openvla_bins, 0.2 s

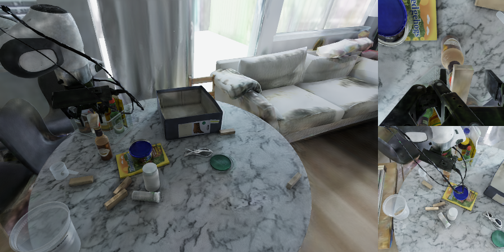R -331 -15 665, -8 71 70, -93 21 -32, 54. Camera 577, 0 -81 -58

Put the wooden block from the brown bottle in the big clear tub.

128 128 128 129 128 129 156
